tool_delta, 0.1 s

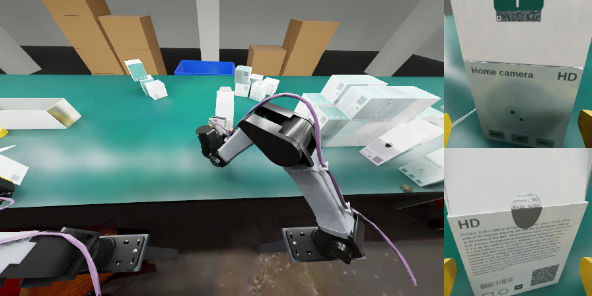R 10 411 476, 29 13 95, 96 -4 -29, 92. L -782 402 154, -64 7 77, 77 0 64, 92. Camera 466, 2 76 65, 100 -2 0

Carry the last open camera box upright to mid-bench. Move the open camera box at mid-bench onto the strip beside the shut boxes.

R509511510501500503501 L496498514499499498501
